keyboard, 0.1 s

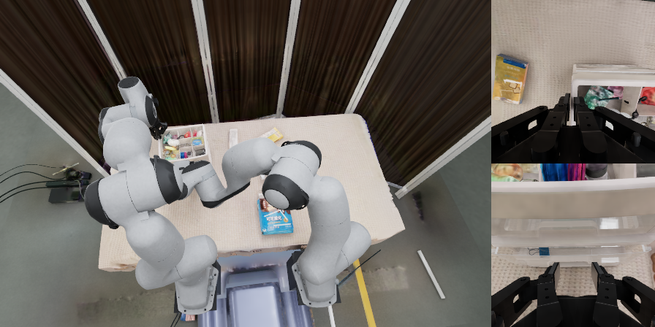R -279 1111 543, -10 82 56, 99 1 15, 42. L -413 985 680, -1 100 1, 98 1 18, 5. Camera 1226, -2 88 48, 100 2 0

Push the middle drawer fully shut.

R> w2 x1 L> x5
